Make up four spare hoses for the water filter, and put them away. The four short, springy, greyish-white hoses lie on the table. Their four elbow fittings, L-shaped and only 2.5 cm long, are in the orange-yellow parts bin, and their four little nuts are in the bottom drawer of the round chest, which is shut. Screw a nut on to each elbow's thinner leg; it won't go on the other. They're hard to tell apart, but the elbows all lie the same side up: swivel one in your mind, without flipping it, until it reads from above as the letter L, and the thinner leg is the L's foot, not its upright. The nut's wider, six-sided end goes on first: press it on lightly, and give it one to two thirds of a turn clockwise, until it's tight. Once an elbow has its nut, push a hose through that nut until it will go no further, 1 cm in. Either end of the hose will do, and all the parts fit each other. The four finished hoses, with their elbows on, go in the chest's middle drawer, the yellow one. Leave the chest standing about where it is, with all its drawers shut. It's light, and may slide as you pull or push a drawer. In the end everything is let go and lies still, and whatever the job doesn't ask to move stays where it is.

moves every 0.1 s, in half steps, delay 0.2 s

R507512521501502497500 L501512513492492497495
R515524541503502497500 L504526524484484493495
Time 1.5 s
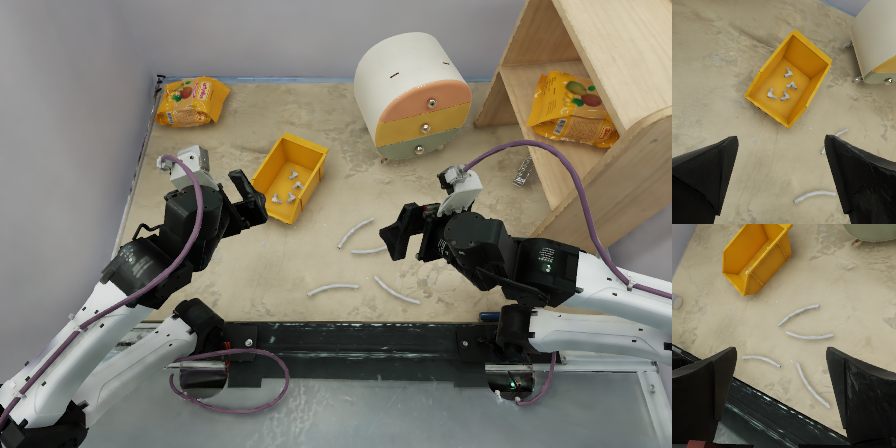C564 R527665333453541578588533535089 L451666346506545589593466511090

R526544578508504492489 L507550549468466485485
R528550603512500493489 L509564568457450479488
R523550618517496493485 L512572588454430472479
R515546626521492493492 L519568598454416467486
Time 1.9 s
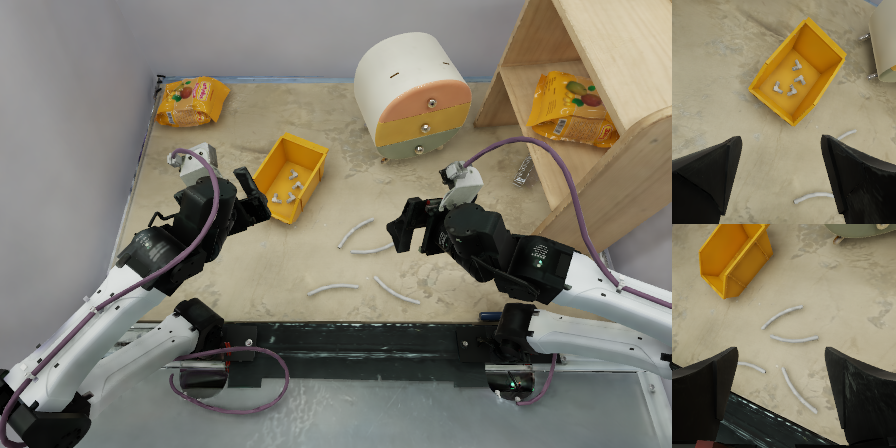C564 R534675343462545581592529527079 L452676351496559581591469527074

R508540629526488494487 L519570603462402470477
R505530632533486495492 L515570604464392476485
R507524638537486496487 L508562594474394485480
R510512645543488495492 L498556583478396494489
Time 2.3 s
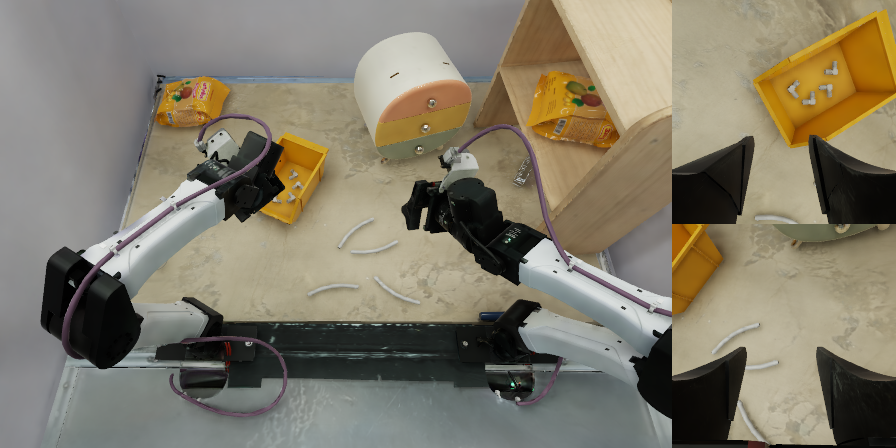C564 R541692361470551581595519523065 L456692366474581553570478568048

R512508651547490494487 L487542557484412502488
R515506652550492490492 L481526538488428507494
R512496651550494490488 L476504514494452507500
R510480654552494489493 L474488500499470507500
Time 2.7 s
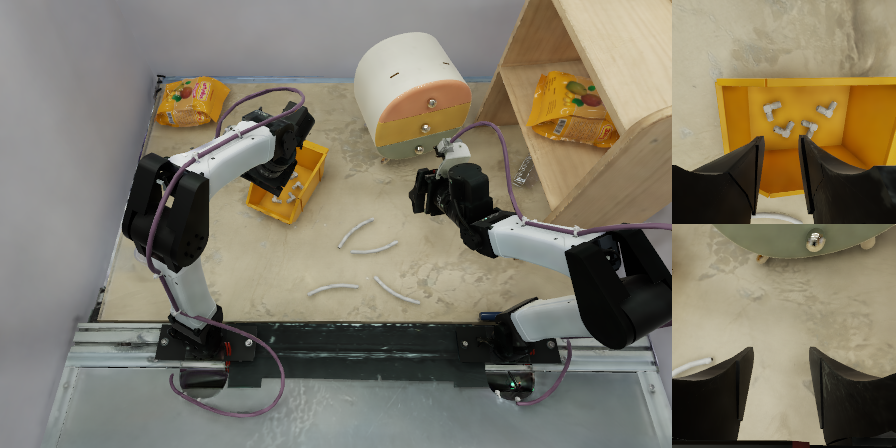C564 R547707379473549583596511524050 L460703380460587528534486593034

R493446646550494495494 L472480494501482508500
R483428631547494498500 L475480497501488508500
R481422590538496502500 L479478502501492508500
R484432561531496502500 L479480502501492508500
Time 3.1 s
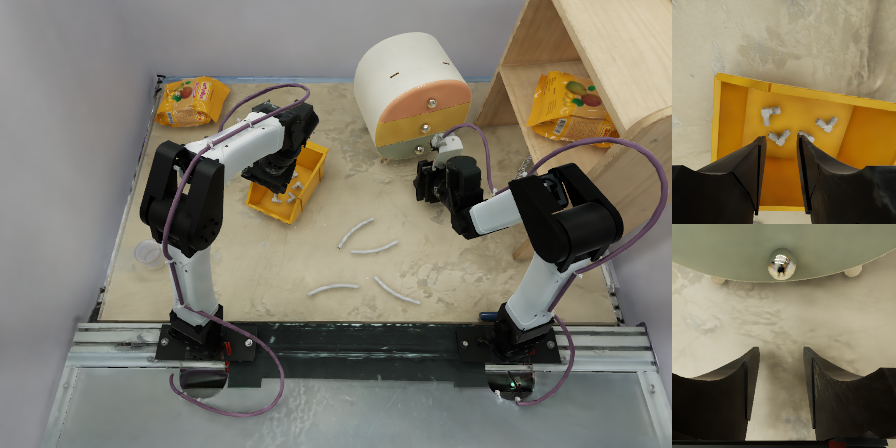C564 R550714395476543587597502526043 L459705379457588522525488596033

R492448538522498502500 L482482503503494507500
R495456530518498501500 L484490502500496506500
R494460528516498502500 L489496500
R494460528516498502500 L496496502
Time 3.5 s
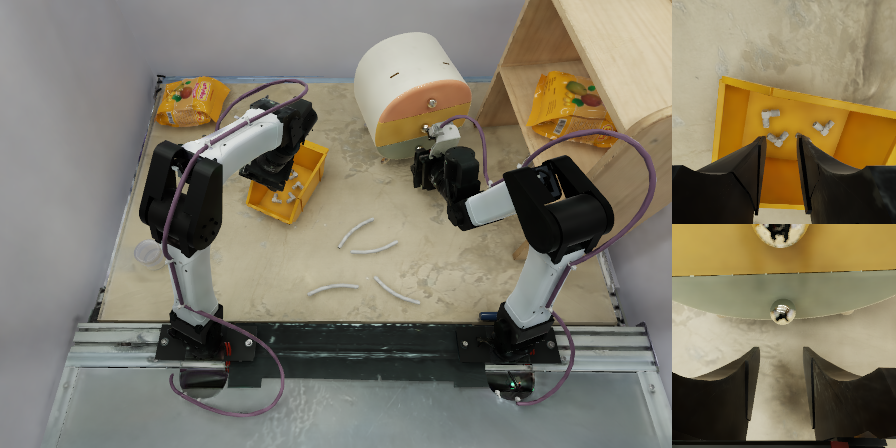C564 R548711399474537589596501527043 L457703380454586521522488597033

R495462526516498502500
R497472519512500502500
R499486509
L503502501
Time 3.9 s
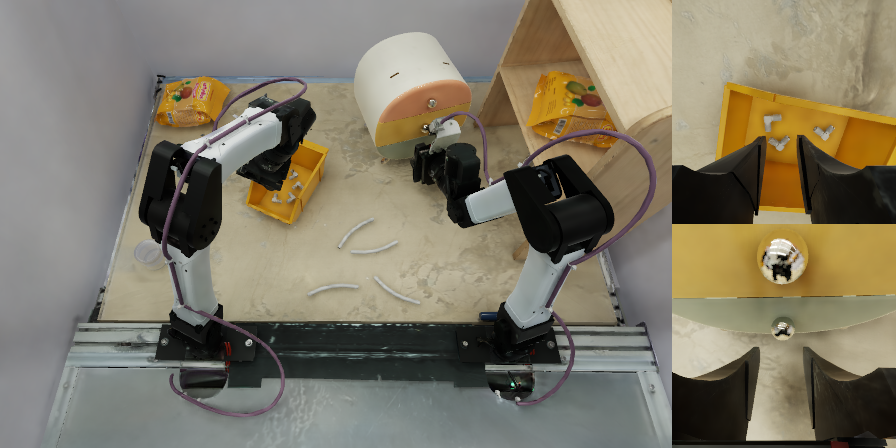C564 R548706402473531591596500528043 L456702380453586521521488597033

hold
R499504498 L503502501
R501504497
R501504497
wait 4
R499500507 L502518499498500501500
R498496516498498501500 L501532497494500502500
R495496524 L498548494491500504500
R494500526 L496556491489500505500
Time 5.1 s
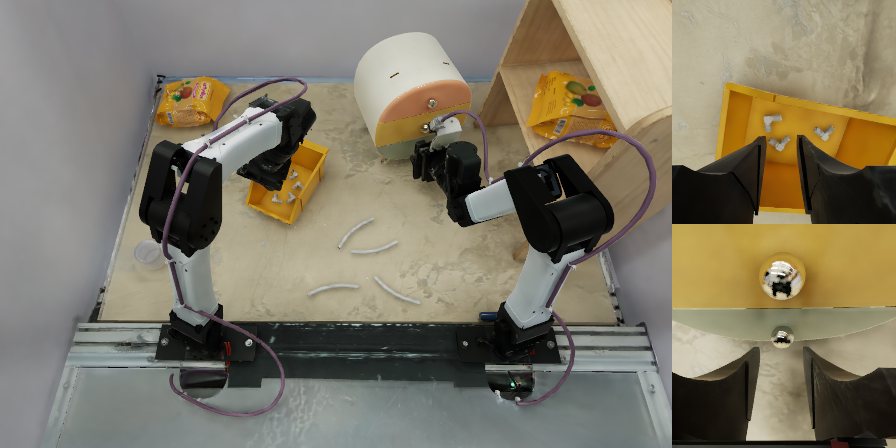C564 R547705404473529592596500528043 L457703380453586520521489597033

R495508515 L495558489489500505500
R495512504495498498500 L492558486488500503500
R497510499 L491546484490500502500
R497506499 L491530484492500501500
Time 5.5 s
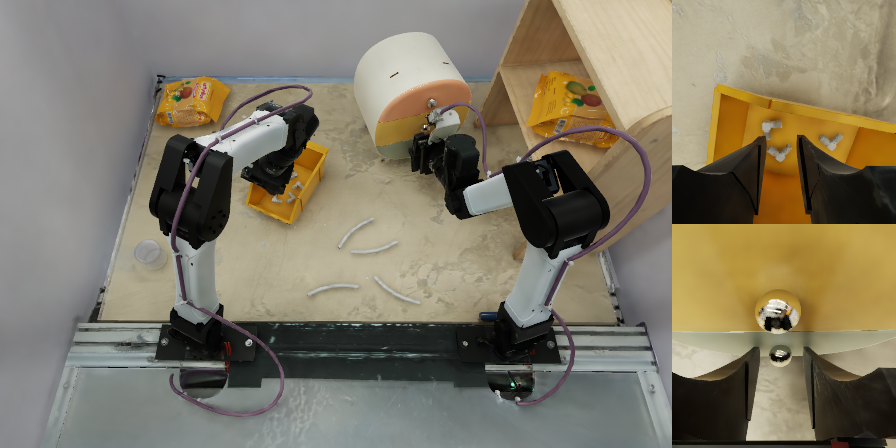C564 R547704407473529592596500528043 L457710381451586517522493597033

R497506499 L493518483494500500500
R497506499 L493512483
R499506498497498499460 L493512483494500500500
R499504498497498499460 L493512483494500500500
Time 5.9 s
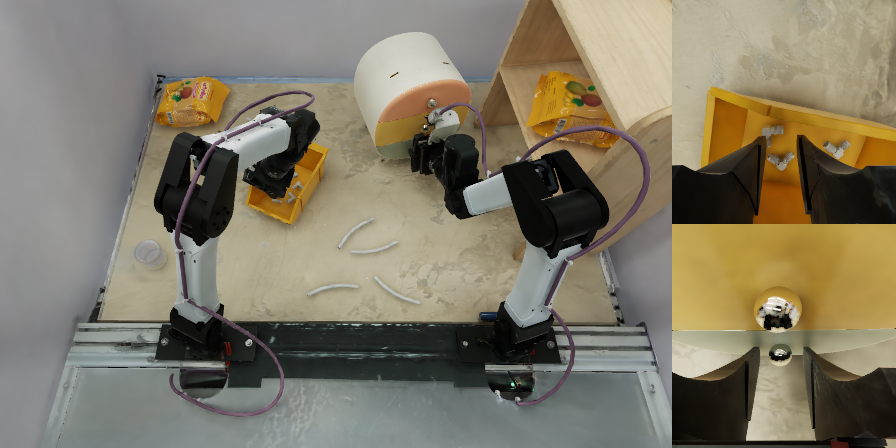C564 R547704407473529592596500528043 L457712380451586516521494597033

R499504498497498499472 L494510485
R500504500497500499480 L495506489
R500502500497500499480 L500504494
R500502500497500499480
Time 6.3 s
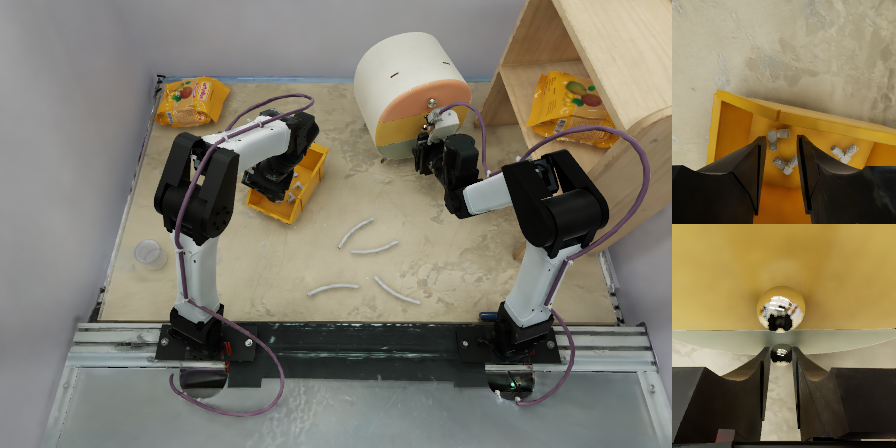C564 R546704407473530592596500529022 L456714379450585514521496598033

hold
hold
R507502480
R511502465
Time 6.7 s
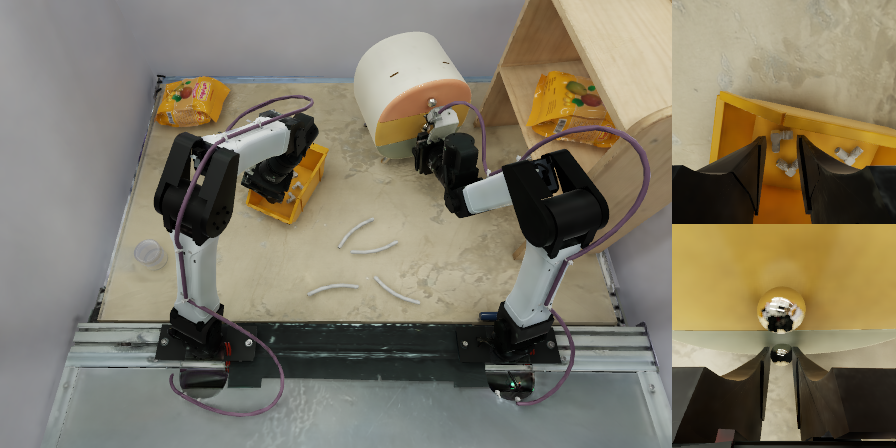C564 R546704407473530591596500529022 L456714378450586514521497598033

R519504440496500500490
R525504418
R527504409493500499490
R525502409
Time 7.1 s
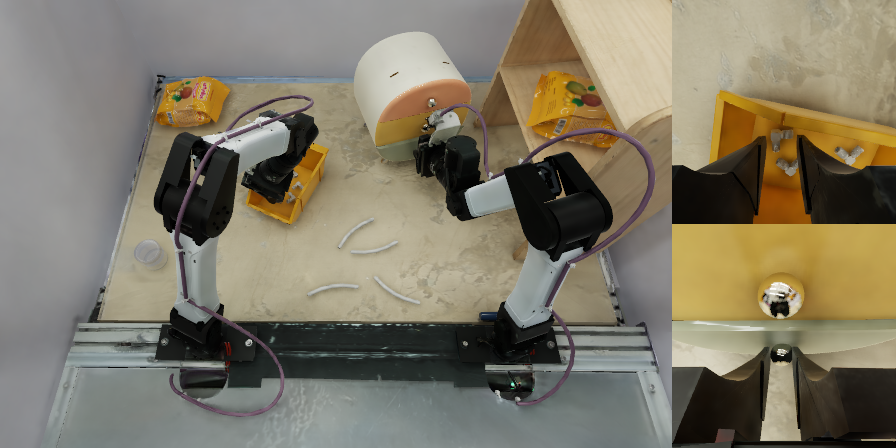C564 R548705402473531591596500529022 L456714378451586514521497598033

R524502410495500498490
R524500410
R524500410496500500490
R526500411496500500490
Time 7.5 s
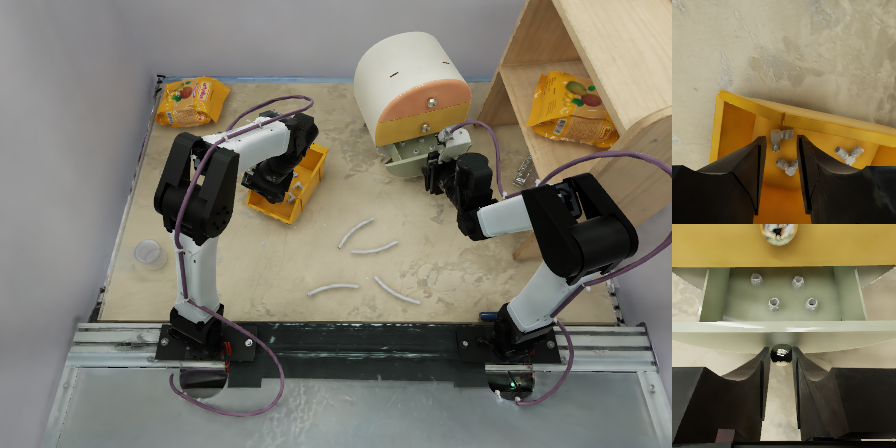C564 R552705390473534590596500528022 L456714378451586514521497598033

R524498421
R520500429497500499490
R511500452
R505502470
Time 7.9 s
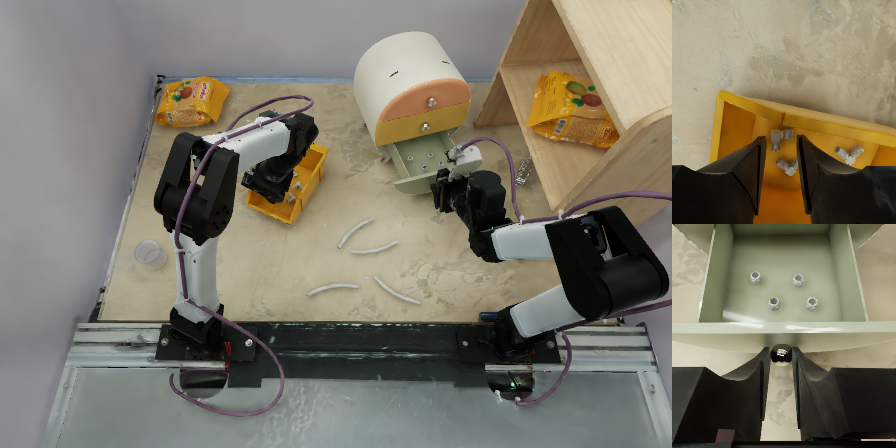C564 R556704379474537589596500528022 L456714378451586514521497598033

R502502484
R501504487
R501502487
R501502487
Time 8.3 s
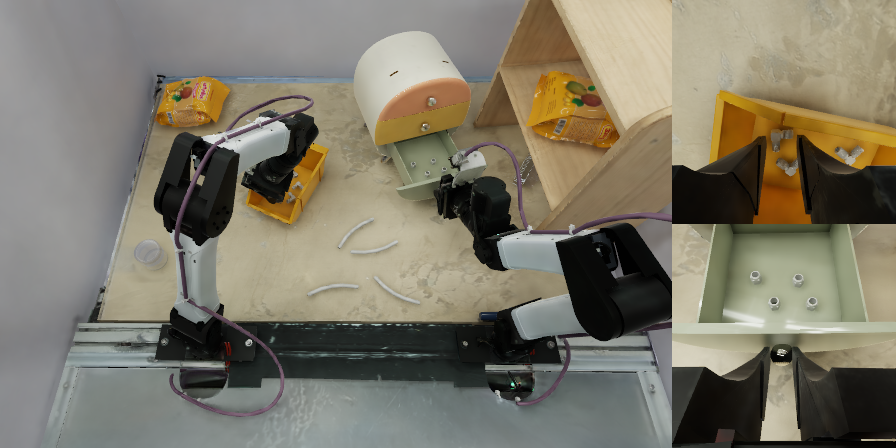C564 R556704377474538589596500528022 L456714378451586514521497598033

R500498489
R500496494
R499496498
R498496501
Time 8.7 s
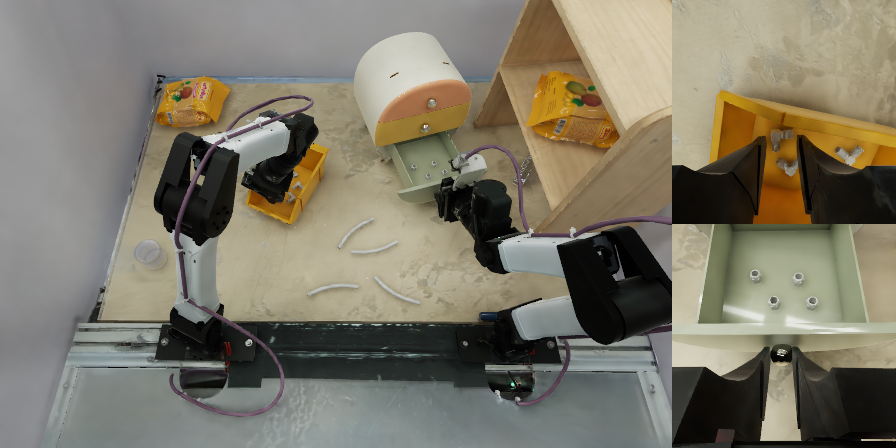C564 R557705375474538589596500528022 L456714378450586514521497598033

R498496501
R498496501
R499496503
R499496503
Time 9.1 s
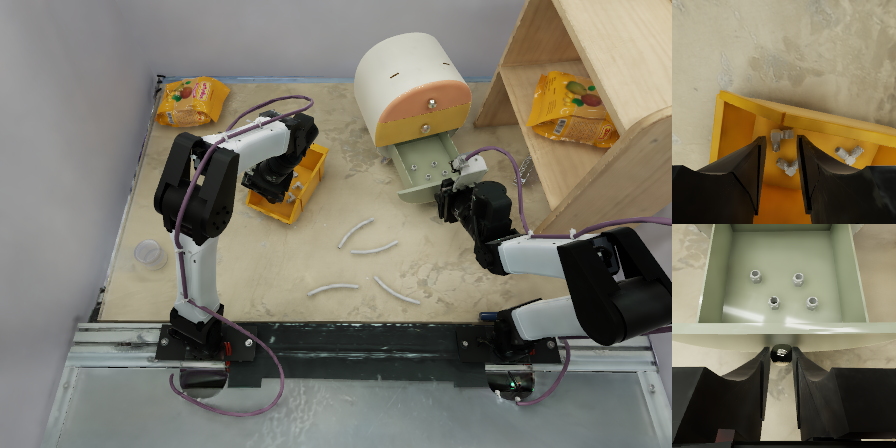C564 R557705375474537589596500528022 L456714378450586514521497598033

R499496503
R499496503
R499496503
R499496503
R499496498501500502516
R500496496501500502516
R501496493501500502515
R502498490
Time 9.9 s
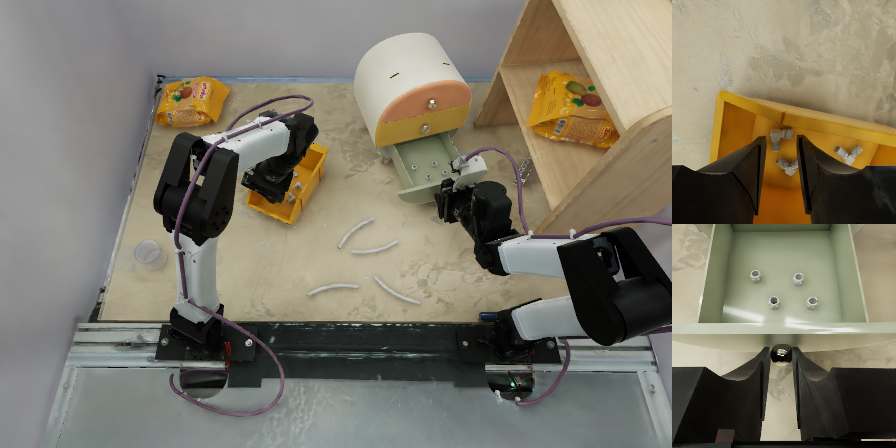C564 R557704375474537589596500528035 L456714378451586514521497598033

R507482480497498497500
R511462474492494492500
R515454479485482474500
R520462490475470456500
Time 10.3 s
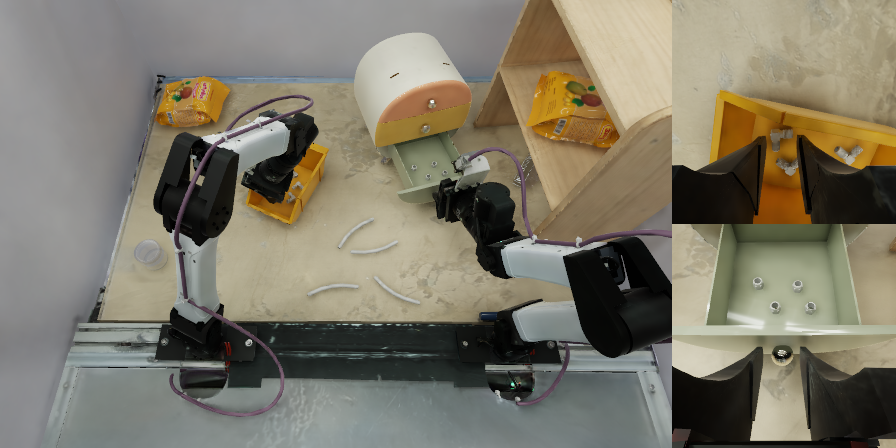C564 R557699373473533591596499529036 L456714378451586514521497598033

R520474507463450431500
R525490509453434413500
R515508515449414408494
R503526518447398409494
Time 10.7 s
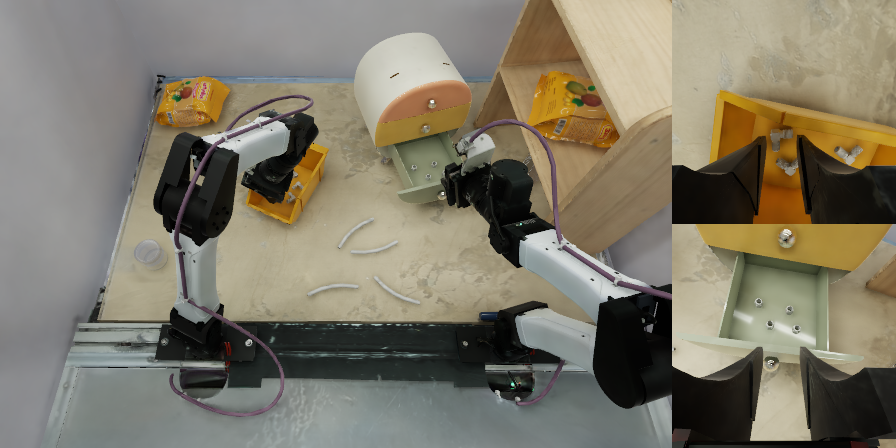C564 R559685378468541585587478544036 L456714378451586514521497598033

R486554529448386422492
R470566538453376433500
R465580536455384454500
R462588529459396469500
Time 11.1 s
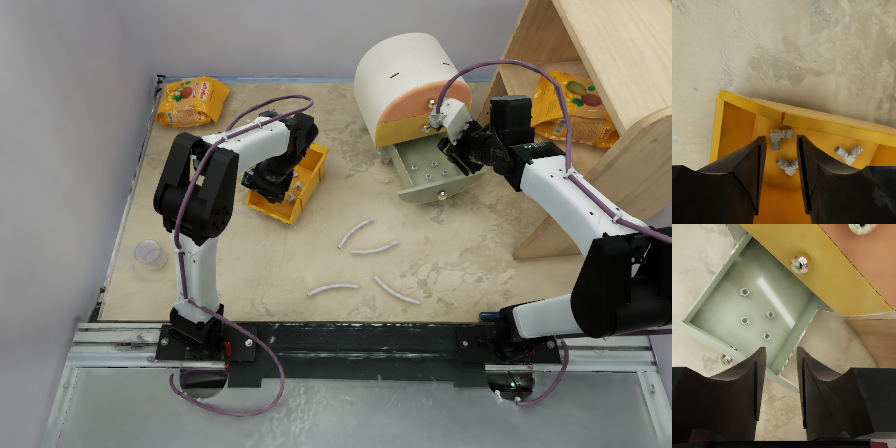C564 R558684390457570557544461581028 L456714378451586514521497598033

R477596497459428484500
R489596474459454491500
R498566460466476497500
R501534467477488501500
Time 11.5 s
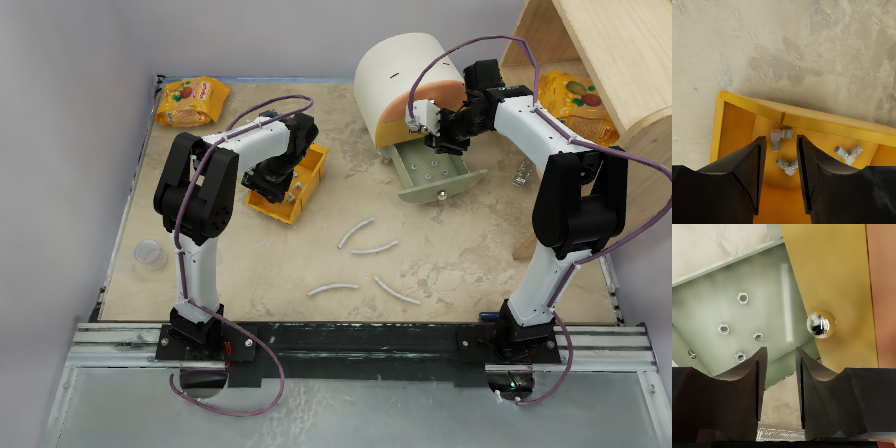C564 R553697398451583527503470595028 L456714378451586514521497598033

R501508476484494504500
R501502480487496505500
R501502480485498506500
R501502480484498504500
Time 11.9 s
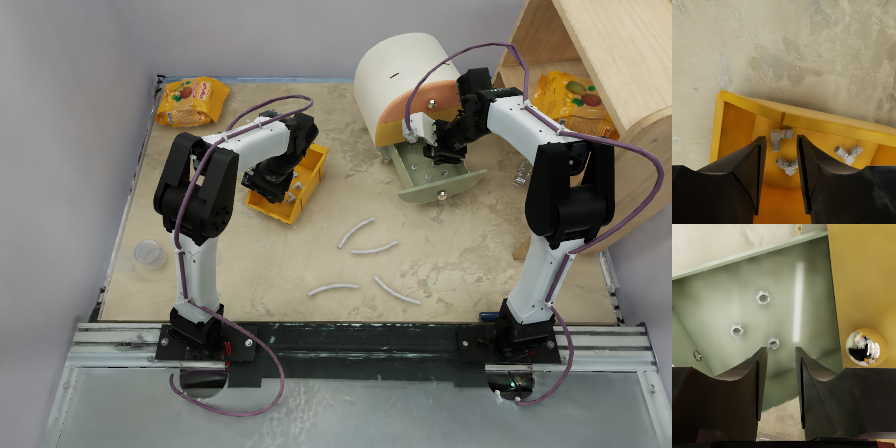C564 R553701396452585522497474597028 L456714378451586514521497598033

R501504482486500503500
R503510481486500502500
R503514481487500501500
R504512488491500499500
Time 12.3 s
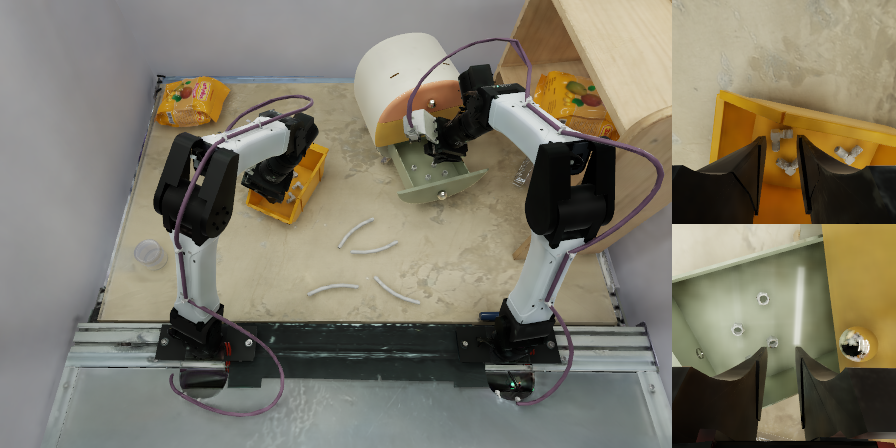C564 R553700395450584519497477597028 L456714378451586514521497598033

R502504495
hold
R500496504
R500496504
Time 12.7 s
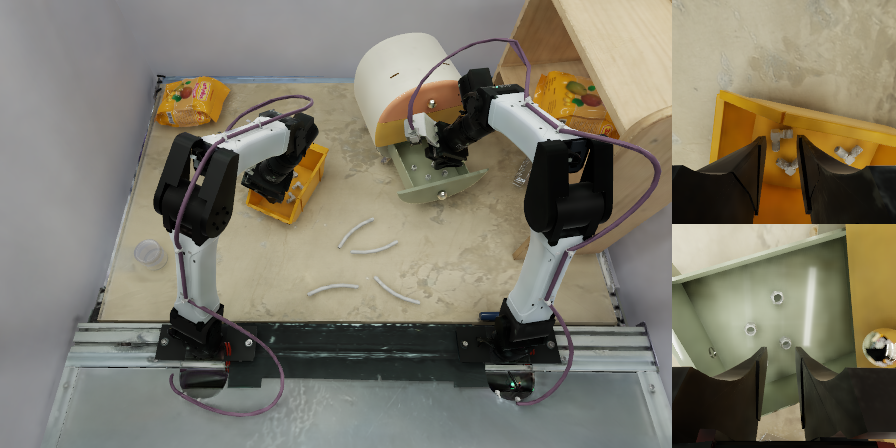C564 R553702393450585514497482598028 L456714378451586514521497598033

R500496504
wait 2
R499506507501504502500 L500508500498500501500
R498512512499508503500 L502516499496502502500
R498518512498508501500 L502524499
R498524512496508502500 L502530499494502502500
R499522509496506502500 L500532500493502503500
R500518506498506501500 L499532498493502503500
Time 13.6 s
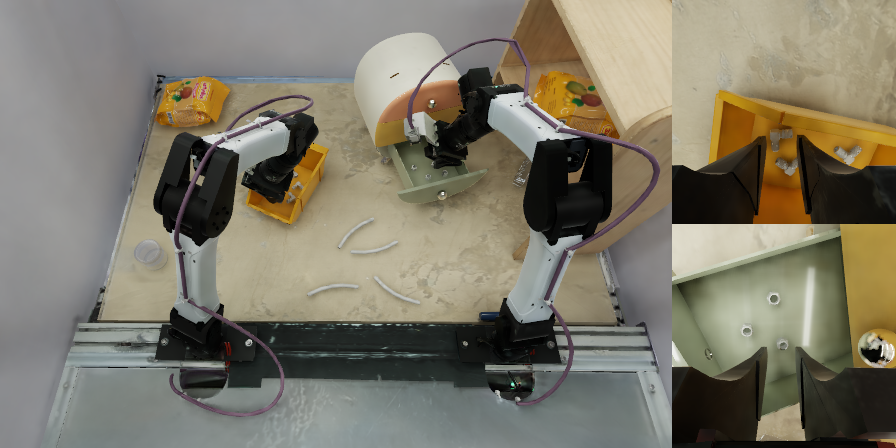C564 R553703394450585515498481598028 L456714379451586514521496598033

R500512506 L499532498493502503500
R500510504 L501530497493502503500
R501510502498506501500 L501528497493502503500
R501512502497506499500 L500528496493502503500
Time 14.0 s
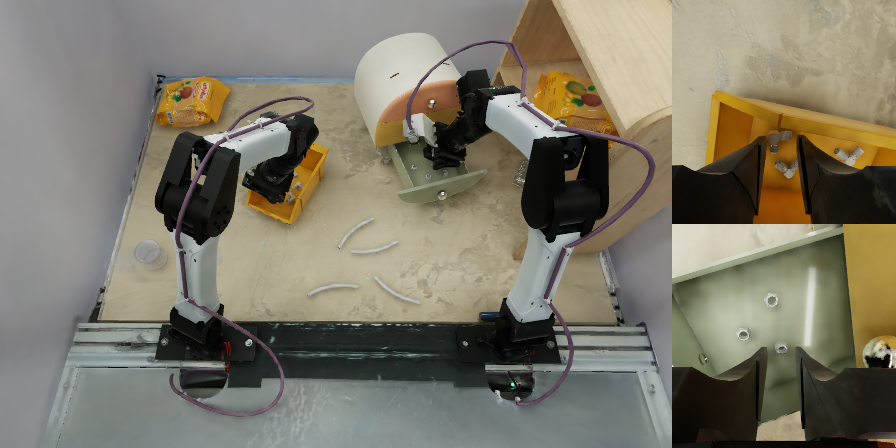C564 R553704395449585515498481598028 L456715379451586514521496598033

R502512499496506500500 L498526496493502503500
R502512499496506500500 L498526496493502503500
R502510499 L498526496493502503500
R502508499 L501522497493502503500
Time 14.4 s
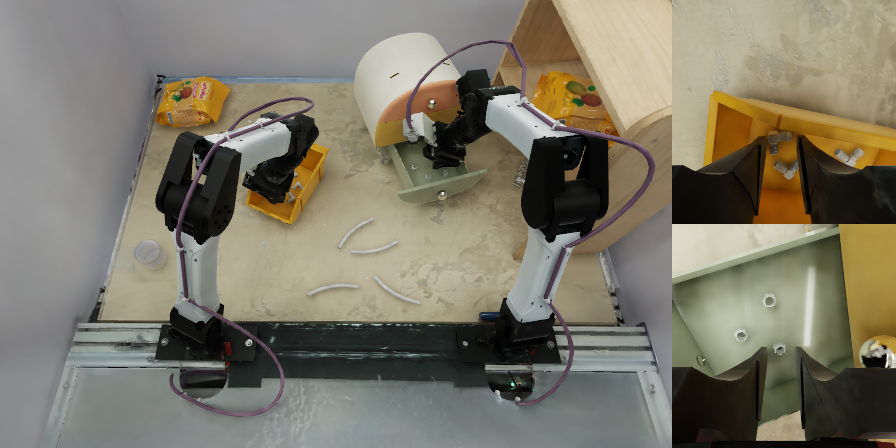C564 R553705395449585515500482598028 L456716379451586514521497598033

R502504499 L502512499
L500504500
R501504497 L500504500
R501504497 L501504502
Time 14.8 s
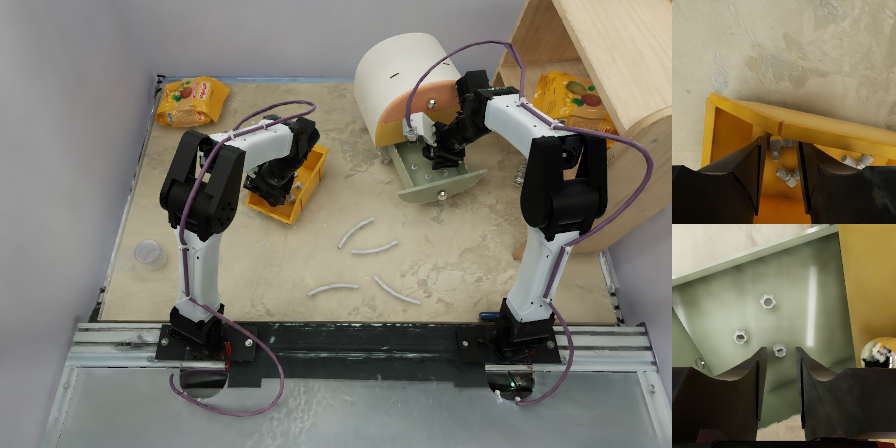C564 R553705396449585516501483598028 L456718378450586512522499598033

R501504497 L503504501
R501504497 L501504502
R501504497 L500504500
R501504497 L500504500
L502504499
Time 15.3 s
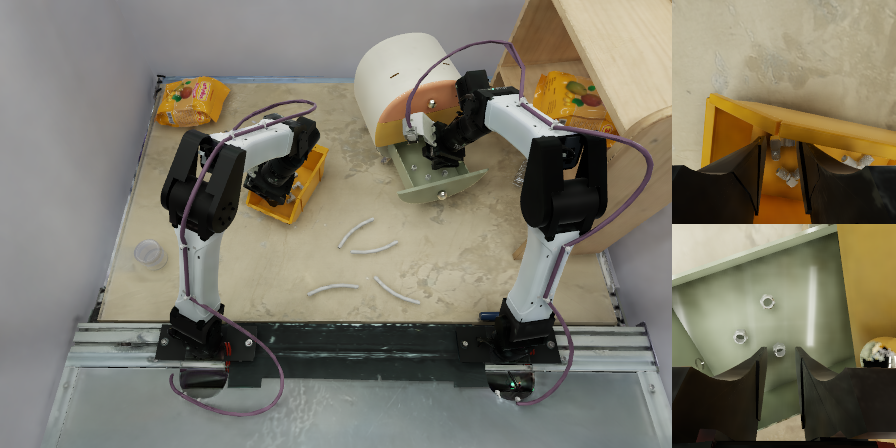C564 R553705396449585516501483598028 L456718378449585511522500597033

L502504499
L500504500
R499502498500498500473 L500504500501498497468
R499502498500498500473 L500504500501500497468
R499502498500498500484 L500504496499500498480
R500502496 L500504496499500498483
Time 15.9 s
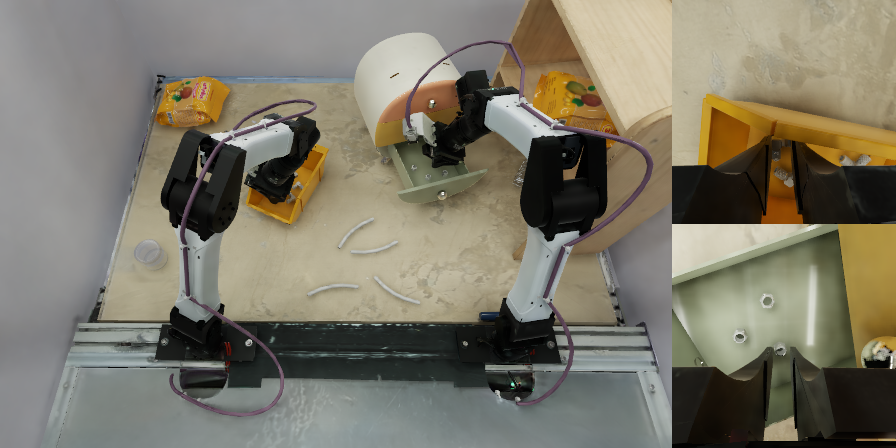C564 R553705396450585516501482598000 L456718379449585512522499597018

R500502496 L500504496499498498483
R500502496 L500504496499498498483
R501480491503500501500 L500480496503498497490
R500460489507500501500 L500458496507500495490
R496426484514496503500 L504420494512500488490
R489392479522492506500 L510384492517500482490
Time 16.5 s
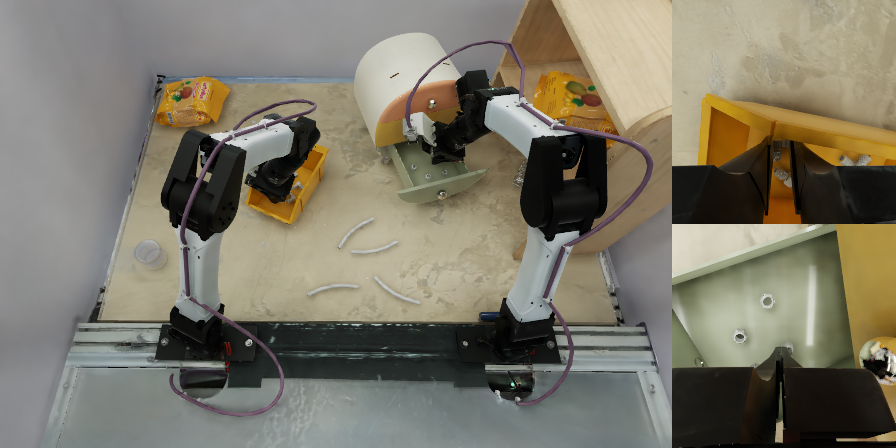C564 R553705396450585516501482598000 L456718379449585512523499597018

R460378456525472509500 L525366487503504466490
R433378432526454511500 L537366480487508453490
R403398402521436513500 L563378459464514433490
R384418381513426516500 L584388437447520418490
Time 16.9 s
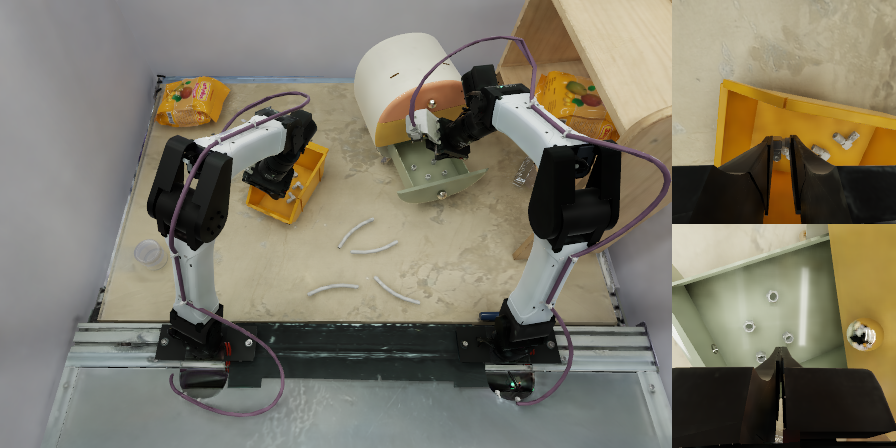C564 R551694392448583520495473596000 L460707377461591514523495597018

R382428371509422518500 L612400404440524406490
R386424372510422520500 L635410382436526399490
R387420369511422521500 L647430368438522398490
R389418368510422524500 L650436371445518399490
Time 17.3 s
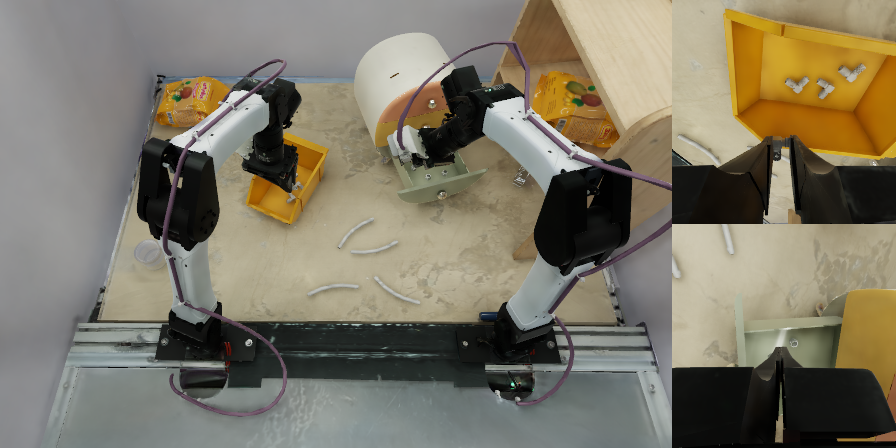C564 R534686376440580503462468587000 L473697369500600492533508594019

R389414368510424528500 L632446385455512412490
R389408373510424530500 L617446406467508425490
R399414392511434532500 L582442451486504445490
R407422406510442530500 L551442481497500462490
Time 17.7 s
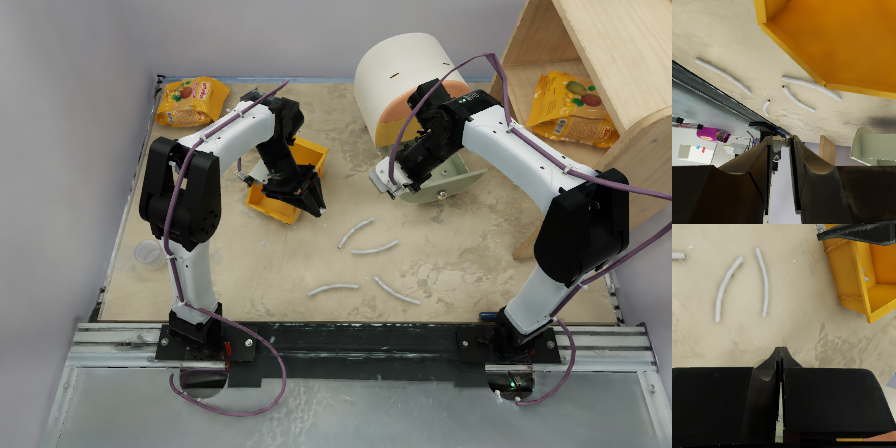C564 R517680357438576481435464567000 L490695351535586463544519588019

R433456437508462525500 L527446497505498476490
R451478464506478519500 L515452500505498485490
R468484485502488516500 L510456498505498487490
R480486493501494513500 L507456497504498490490
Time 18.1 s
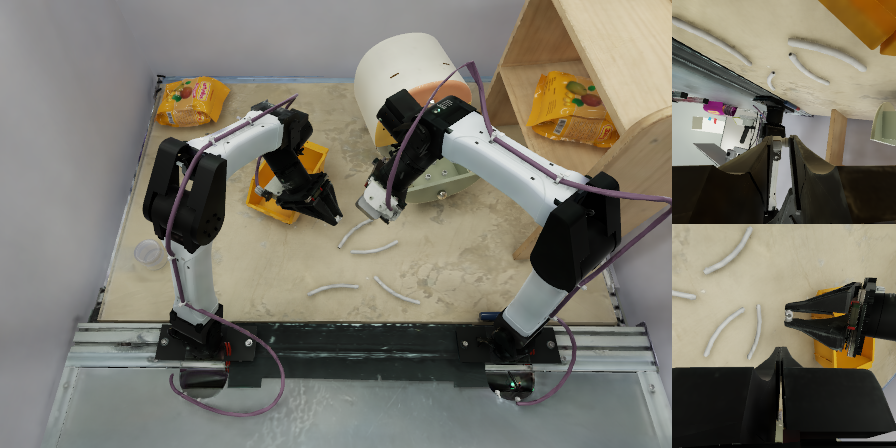C564 R506676346438572468425456549000 L496694349545580461546517587019

R484482493500496511500 L506458498505500491490
R486482493500496511500 L504468498504500494490
R487482490498496510500 L501482497
R487484490498496510500 L500492500
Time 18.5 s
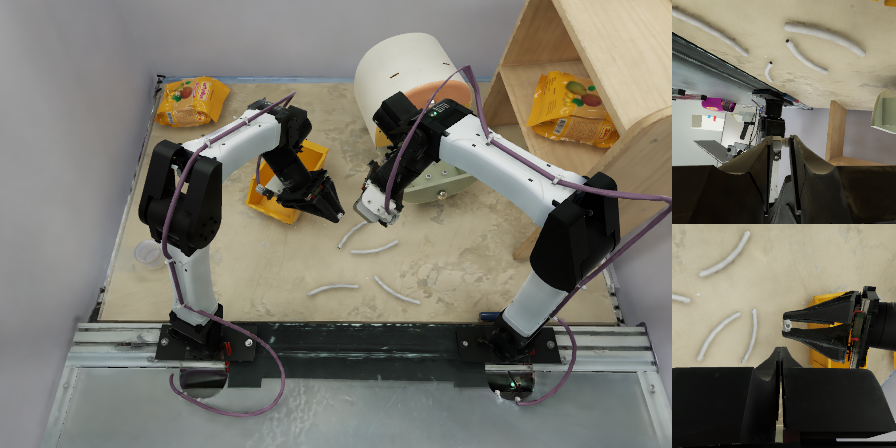C564 R505676347437571469425454548000 L496689349549579463547513588019

R489484489499496509500 L501496502
R492486492500496506500 L502496504
R496490495 L502498504
R499490498
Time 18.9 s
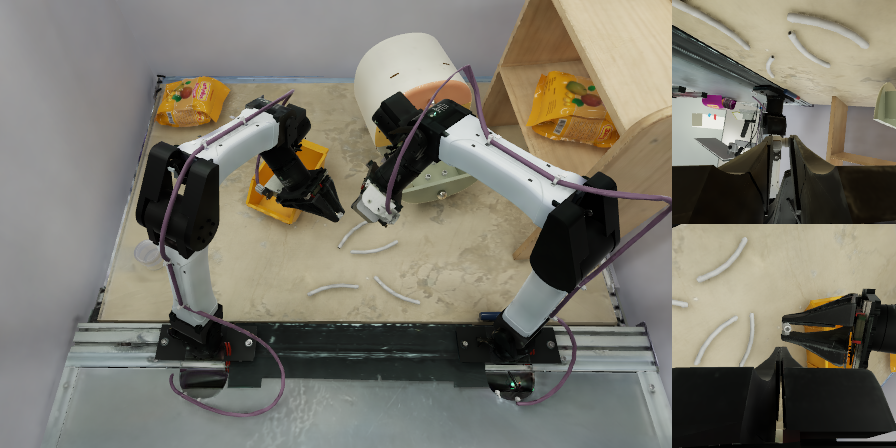C564 R504676346435569467426453547000 L497688349549579462547513587019

R500492500 L498504501
R501494502 L498504501
R501494502 L500504500
R501494502 L500504500
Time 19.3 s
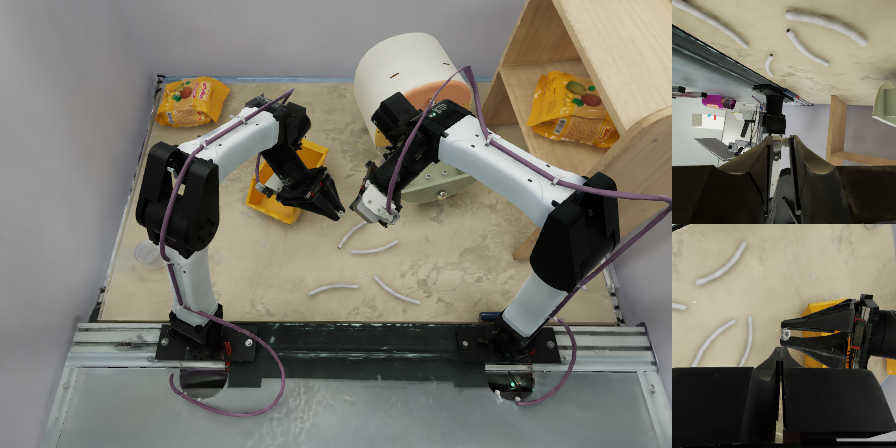C564 R503675345435568467426452546000 L497688349549579462547513587019

R503494501 L500504500
R501494502 L498504501
R501494502 L498504501
R501494502 L500504500
R501494502
R501494502 L500504500
R507476501 L498504501
R515458500 L498504501
R535464522500510496514 L500504500
R554482541498518490506
R581514575494532481507
R600536601493542473500
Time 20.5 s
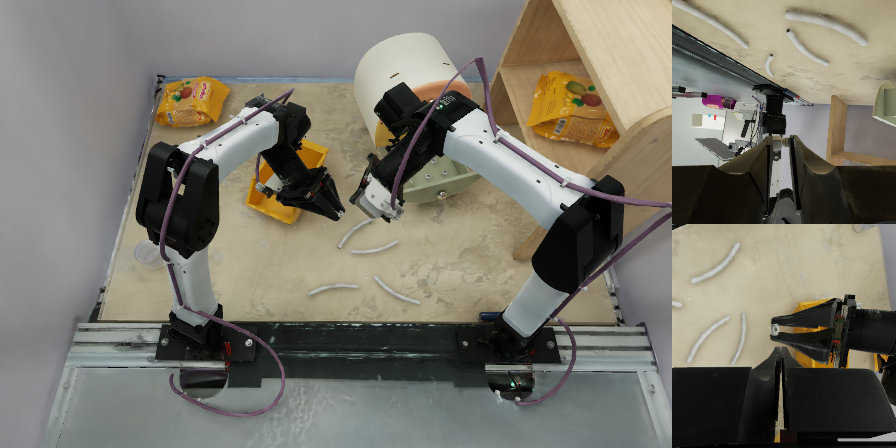C564 R505668347433568470428449547010 L497688349549579462547513587019

R611556617491548467507
R615574621489550463506
R619592615484554461509
R622598612483556459506
